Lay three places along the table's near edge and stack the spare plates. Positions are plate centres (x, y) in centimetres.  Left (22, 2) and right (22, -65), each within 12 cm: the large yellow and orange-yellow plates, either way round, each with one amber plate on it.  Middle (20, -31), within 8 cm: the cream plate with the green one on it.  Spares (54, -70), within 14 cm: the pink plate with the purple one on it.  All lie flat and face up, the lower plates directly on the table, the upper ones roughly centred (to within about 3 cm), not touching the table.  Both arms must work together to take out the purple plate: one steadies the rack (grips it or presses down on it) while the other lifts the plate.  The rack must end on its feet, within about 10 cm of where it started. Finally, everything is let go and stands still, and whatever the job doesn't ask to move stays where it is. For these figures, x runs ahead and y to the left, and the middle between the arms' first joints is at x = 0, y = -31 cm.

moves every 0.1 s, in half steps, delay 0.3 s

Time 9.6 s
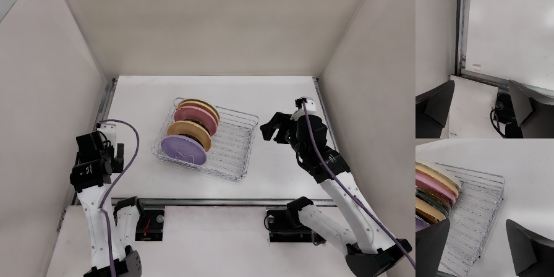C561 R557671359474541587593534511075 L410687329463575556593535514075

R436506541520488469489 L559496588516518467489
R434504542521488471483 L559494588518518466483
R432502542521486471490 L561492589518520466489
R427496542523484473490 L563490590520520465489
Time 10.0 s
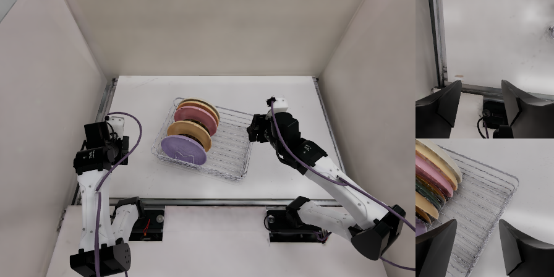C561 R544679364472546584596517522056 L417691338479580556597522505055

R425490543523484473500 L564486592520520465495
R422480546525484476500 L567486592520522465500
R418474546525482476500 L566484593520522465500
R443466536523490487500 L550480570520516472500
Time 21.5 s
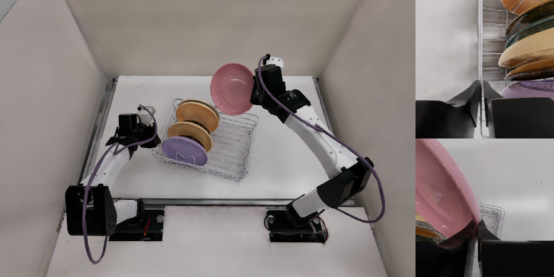C561 R546667390497558581599514493004 L450713368534569563594474478005

R560542517494526538496 L488494503499464496496
R560546517493526536496 L486494505499464496496
R559546516493526536496 L485494506499462496496
R559546516492526534496 L483494507499460496496
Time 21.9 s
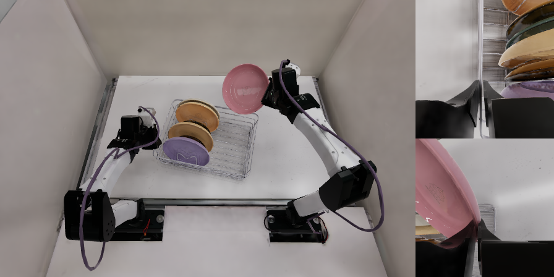C561 R557675393500562578593528478004 L451713366531569565595474482005

R560550517492526534496 L481494508501460497496
R558556518491524533496 L480494509501458497496
R558566518488524532496 L477494508501458497496
R557576520485524532496 L475494510501458497496
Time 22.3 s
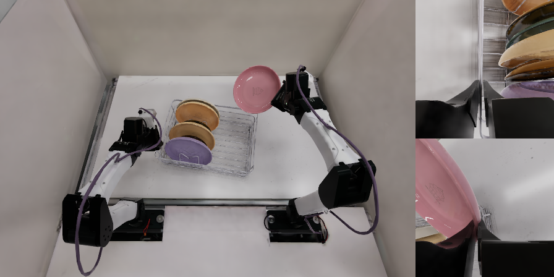C561 R568683396502566575584540463004 L452713365528570566596474488005

R556580518482524531496 L473494511502458499496
R556578515482524531496 L472494512502458499496
R556576515484524530496 L472494512502458499496
R557576512485524532496 L470496513502458499496
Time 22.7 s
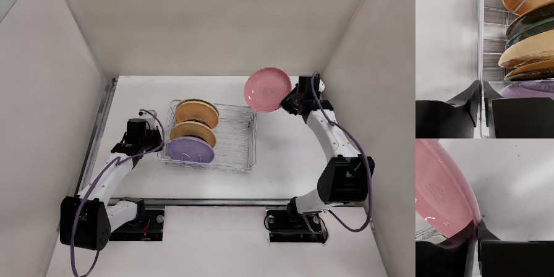C561 R578689398503569573574547453004 L453713364525570567596473493005

R556580511485524532496 L470498513502460499496
R554582509485524532496 L468498514503462501496
R551584507485524532496 L467498515503464501496
R548584506485524532496 L467498515503466501496
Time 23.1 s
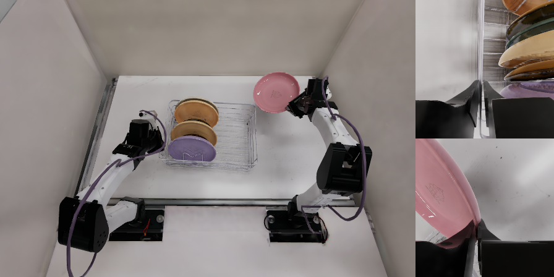C561 R589701402503575567560552439004 L454713363521570568596473498005

R544586504486524533496 L465498516503468501496
R529564500489516527496 L465498516503468501496
R522562497489516527496 L467498515503470501496
R514556495490514524496 L467498515502472503495
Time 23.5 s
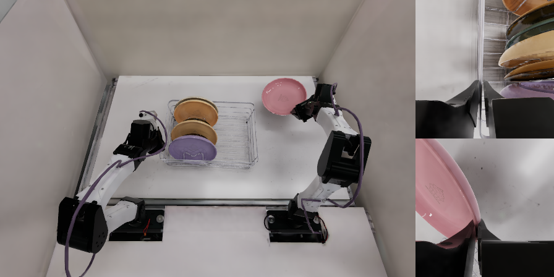C561 R598712404502579562545554429004 L455713363519570569596473501005

R515556497491516526496 L468498514502478503495
R512550492492514520496 L472498512502484506495
R508546490491512518496 L478498510502490506495
R503542491492510517496 L485498506502494506495
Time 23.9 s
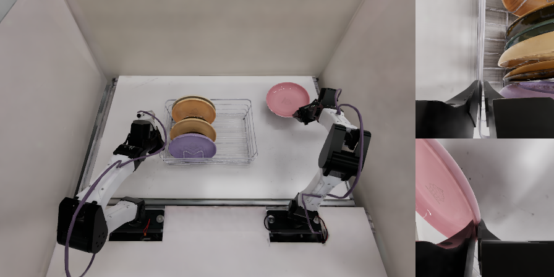C561 R603719405499581559534556424004 L454713364516570570595471508006

R502540492492510517496 L493498504
R502542489492510517496
R503540486490510517496
R503538486491510516496
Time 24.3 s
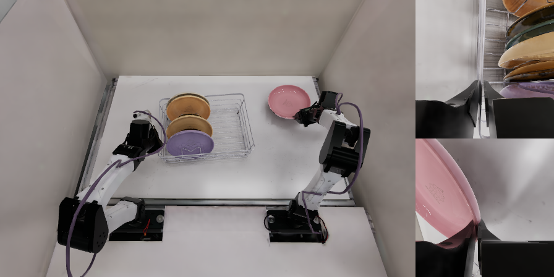C561 R604724406498582558527556422004 L451713365510569571595472515006

R503538486491508516496
R503538486491508516496
R500534486492506513496
R498528482492504513496
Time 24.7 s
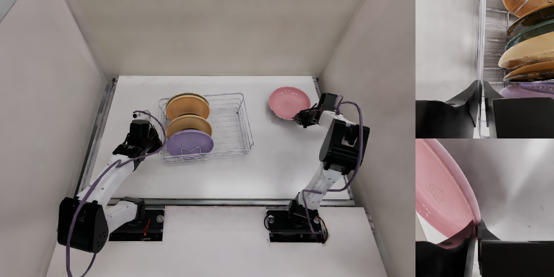C561 R605727406497582557522556420004 L450713365509569571595472515006

R495524482492504510496
R495522482492502510496
R498520482492502510496
R498520482492502510496
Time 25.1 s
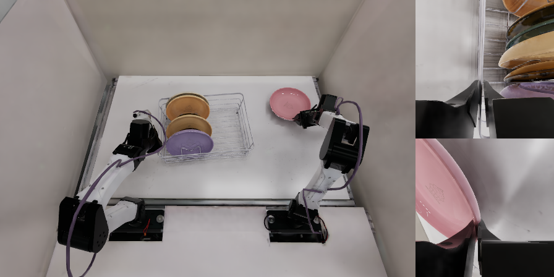C561 R606729406497582557519556419004 L450713365509569571595473515006

R496520483491502508496
R495518486493502507496
R495512489493500504496
R496504493
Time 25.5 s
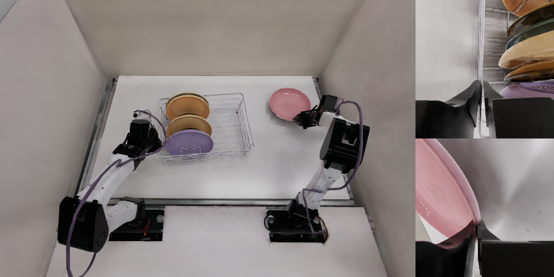C561 R606730406496583556517556419004 L450713365509569571595473514005

R498500494
hold
hold
R501498502
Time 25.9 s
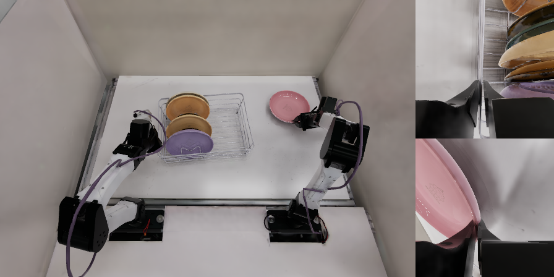C561 R605732404494584554515554417004 L450713365509569571595473514005

R502496503
R502496503
R502496503
R502496503
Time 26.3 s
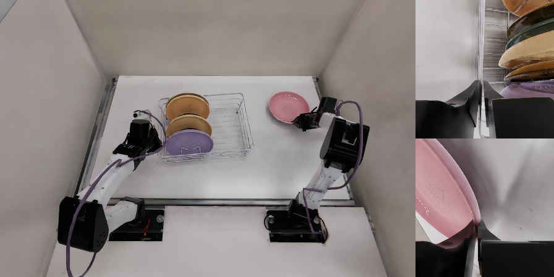C561 R605732404493585553515553417004 L450713365509569571595473514005

R502496503
R502496503
R503504505
R504512507502504499496
R503510508502504499514
R504508509502502499507
R502504511502502499516
R501504509502502499507
R502486496500502500510
R503468486
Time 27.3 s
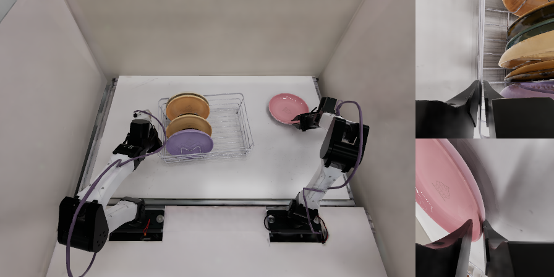C561 R605733404494584553514554417014 L450713365509569571595473514005

R503446479
R503420476
R502400482
R500392490
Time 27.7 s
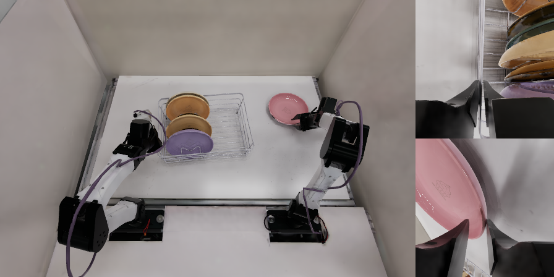C561 R605732404493584553513554417024 L450713365509569571595473514005

R476410482507488488500
R449434467510476479500
R424452452513466472500
R412466449514462467500
